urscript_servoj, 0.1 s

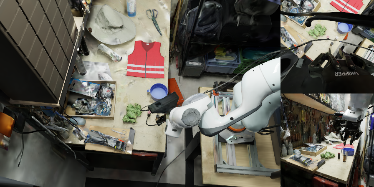R joints 10 -29 8 -158 -29 134 -89, 396 46 154, 24 -35 -91, -81 -58 1, 40. Camera 475 493 1265, 4 -46 -89, -100 -9 0
servoj([0.1743, -0.5003, 0.1353, -2.7505, -0.5095, 2.3462, -1.5562])
rq_move(138)

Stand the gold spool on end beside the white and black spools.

halt
